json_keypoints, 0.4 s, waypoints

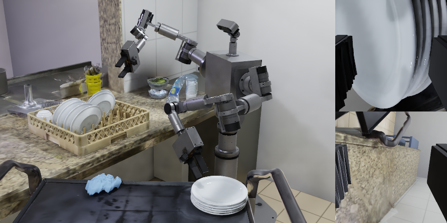R 527 -63 391, 63 68 -38, 26 28 92, 53. L 370 566 123, -17 74 -66, 15 -64 -75, 49. Camera 928 1741 844, -32 -88 -34, -94 34 0
{"right": {"points": [451.6, -144.4, 437.3, 517.2, -73.2, 357.7, 536.3, -52.9, 424.8]}, "left": {"points": [390.5, 478.2, 201.9, 375.0, 544.2, 97.0, 364.8, 588.6, 149.4]}}

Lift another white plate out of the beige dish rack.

{"right": {"points": [451.7, -144.8, 435.0, 517.1, -74.0, 355.0, 536.5, -53.5, 421.6]}, "left": {"points": [397.4, 448.6, 206.9, 378.5, 527.8, 112.2, 370.1, 564.9, 170.4]}}
